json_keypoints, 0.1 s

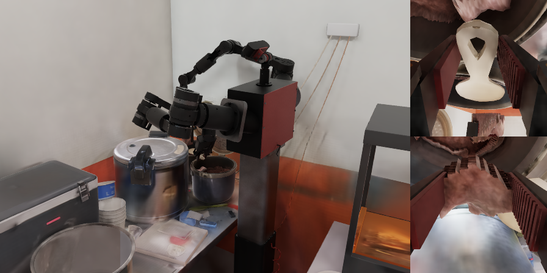R 529 -229 272, -14 7 -99, -98 -14 13, 49. L 358 -129 230, 47 -41 -78, 56 82 -9, 32. Camera -763 1386 1045, 55 -76 -34, -81 -59 0
{"right": {"points": [545.7, -237.8, 390.0, 562.6, -224.0, 267.1, 495.1, -233.6, 276.0]}, "left": {"points": [301.6, -79.6, 323.7, 373.1, -107.1, 227.7, 343.8, -150.2, 232.5]}}

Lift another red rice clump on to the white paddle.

{"right": {"points": [545.6, -237.6, 390.1, 562.8, -224.0, 267.1, 495.0, -233.6, 276.0]}, "left": {"points": [313.8, -86.0, 323.4, 376.5, -126.8, 229.0, 365.3, -143.3, 230.9]}}
